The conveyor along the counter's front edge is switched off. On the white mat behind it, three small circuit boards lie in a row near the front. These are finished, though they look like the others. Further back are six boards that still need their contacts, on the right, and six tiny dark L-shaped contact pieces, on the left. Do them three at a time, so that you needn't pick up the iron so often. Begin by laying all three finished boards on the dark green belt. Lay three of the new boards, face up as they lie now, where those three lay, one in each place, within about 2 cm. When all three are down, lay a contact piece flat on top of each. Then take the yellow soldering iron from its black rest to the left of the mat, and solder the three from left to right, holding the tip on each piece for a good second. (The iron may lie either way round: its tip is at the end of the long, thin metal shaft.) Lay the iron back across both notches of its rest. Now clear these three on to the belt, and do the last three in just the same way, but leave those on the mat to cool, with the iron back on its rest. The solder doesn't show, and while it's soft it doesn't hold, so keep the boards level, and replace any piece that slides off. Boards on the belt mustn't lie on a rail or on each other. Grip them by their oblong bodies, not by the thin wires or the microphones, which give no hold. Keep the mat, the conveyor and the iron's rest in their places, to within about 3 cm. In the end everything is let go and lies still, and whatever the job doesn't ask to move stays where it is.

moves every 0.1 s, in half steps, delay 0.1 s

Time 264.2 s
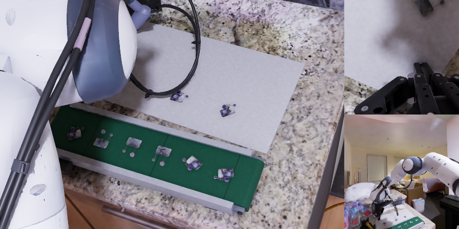C557 R448711431500600498400500495008e455584329

R558454425501518501493
R564454422504520501493
R565456421506522500493
R565456418506522500493
R564456414507522499493
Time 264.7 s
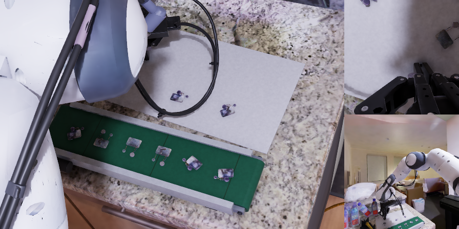C557 R459711419500600496400500504008e458577324

R554456424507520499493
R551456429507518499493
R544456439506518500493
R540458446507516501493
R530458462508514500493
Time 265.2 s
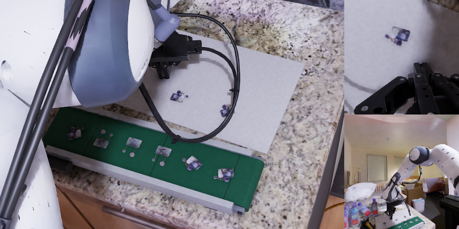C557 R468711408500600496401501511008e461571319

R526462469508512500493
R521464473508510500493
R518466476508510500493
R520466477507510499493
R520466480507510499493
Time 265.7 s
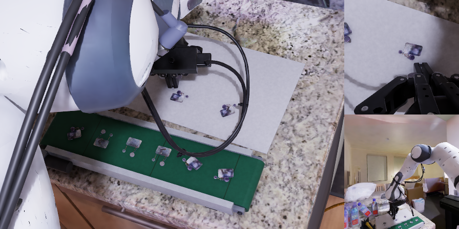C557 R472711402500600496401501515008e462568317

R517470486507510499493
R516474487508510500493
R514476492508508500493
R513474493508508500493
R511474494506506500493
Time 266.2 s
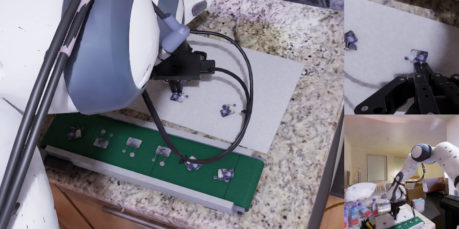C557 R473711401500600497401501517008e462567316

R511474494506506500493
R511474494506506500493
R510474493506506500493
R510474493506506500493
R509474494506506500493
R504476499
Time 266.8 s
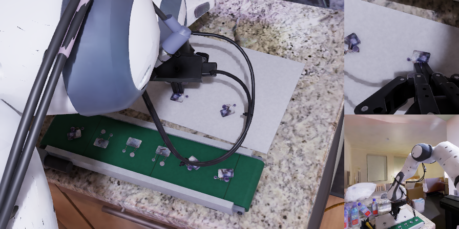C557 R474711400500600498402500519008e463566315

R500482500
R499490501
hold
R497504503
R497506503
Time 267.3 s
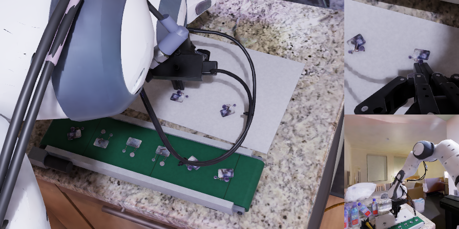C557 R475707400500600499402500520008e462564313

R499506504
R499506504
R499506504
R499504504
R499504504
R499504504
R499504504
R500504506
R500502506
R501502504
R501500504
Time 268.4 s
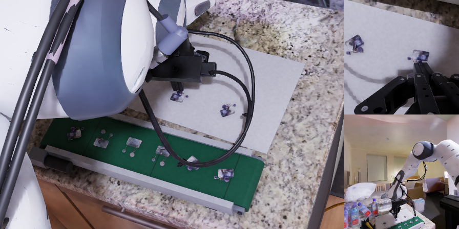C557 R474708400500600499402500520008e462564313

hold
hold
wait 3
R499504493
R499506487
R499506487
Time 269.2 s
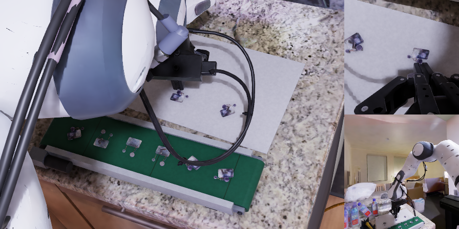C557 R474708400500600499402500520008e462564314

R497508483
R496508482
R496508482
R496506482
R497504486
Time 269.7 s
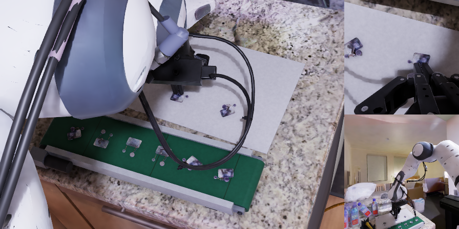C557 R474710398500600499402500520008e462565314

R499502487
R499500490
R499500490
R499498490
R499498490
R499498490
